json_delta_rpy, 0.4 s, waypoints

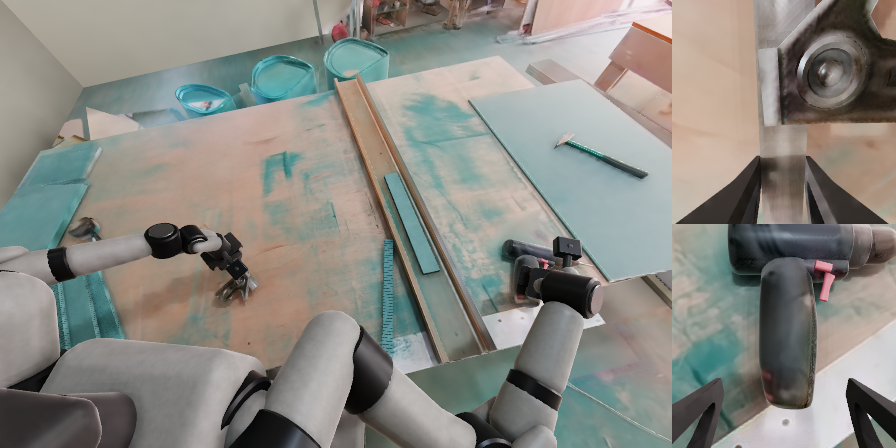R 286 -648 89, 44 -22 -87, -28 -95 10, 78. L 324 179 37, -1 -1 -100, -77 64 0, 26. Camera 41 -221 733, 53 12 -84, 8 -99 -9

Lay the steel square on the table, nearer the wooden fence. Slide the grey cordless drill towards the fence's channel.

{"right": {"position": {"x": 12.6, "y": -8.0, "z": 2.4}, "rotation": {"roll": 4.0, "pitch": -1.9, "yaw": 0.4}, "grip": 0.89}, "left": {"position": {"x": -8.7, "y": -35.7, "z": 5.4}, "rotation": {"roll": 0.8, "pitch": -0.7, "yaw": -2.4}, "grip": 0.14}}
